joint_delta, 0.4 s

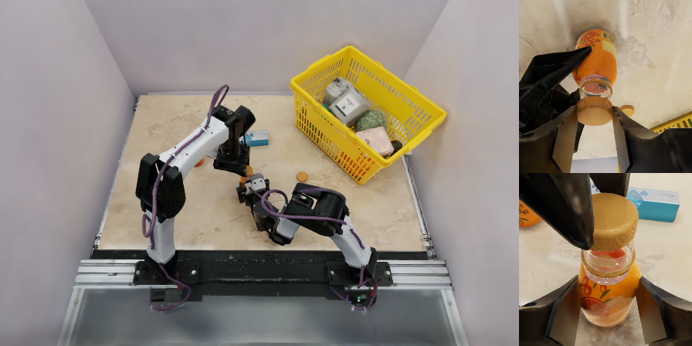R joints 64 127 42 82 46 1, 306 49 64, 95 31 -5, 31 -95 2, 53. L joints -33 114 103 -80 0 -115, 311 64 144, -1 1 -100, 99 -14 -1, 38. Camera -160 13 972, 48 0 -88, 0 -100 0

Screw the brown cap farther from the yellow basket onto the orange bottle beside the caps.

R500507501503500499482 L497501470534500497487
